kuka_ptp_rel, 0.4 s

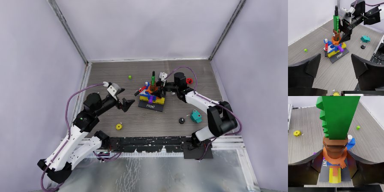R joints 23 86 49 15 -49 -19, 319 -32 181, 25 94 -24, 97 -25 3, 64. L joints -34 37 48 -18 15 2, 199 117 318, 65 -75 -13, -76 -65 0, 89. Camera -164 11 956, 49 2 -87, -1 -100 -3

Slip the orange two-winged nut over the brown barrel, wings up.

R: PTP_REL {A1 -0.03, A2 0.85, A3 -0.72, A4 1.14, A5 -0.25, A6 -0.01}
R: GRIP(23.3)
L: GRIP(89.1)
